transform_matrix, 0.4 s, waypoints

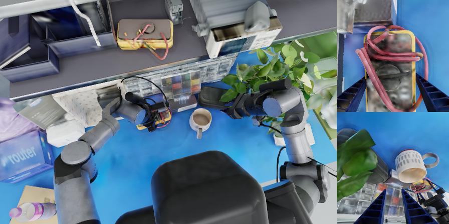R 394 -309 167, 36 30 -88, -64 77 1, 32. L 491 -5 28, 18 -39 -90, -98 -8 -17, 91. Camera 88 27 1021, 38 -10 -92, -26 -97 0
right matrix: -0.682 -0.638 0.357 0.394 -0.562 0.770 0.303 -0.309 -0.468 0.006 -0.884 0.167; gripper: 0.032
left matrix: 0.001 -0.983 0.185 0.491 -0.916 -0.075 -0.393 -0.005 0.401 -0.169 -0.901 0.028; gripper: 0.091

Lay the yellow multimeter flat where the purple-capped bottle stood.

right matrix: -0.678 -0.639 0.363 0.394 -0.563 0.769 0.303 -0.309 -0.473 0.002 -0.881 0.167
left matrix: 0.004 -0.982 0.187 0.492 -0.916 -0.079 -0.394 -0.004 0.402 -0.170 -0.900 0.028; gripper: 0.065
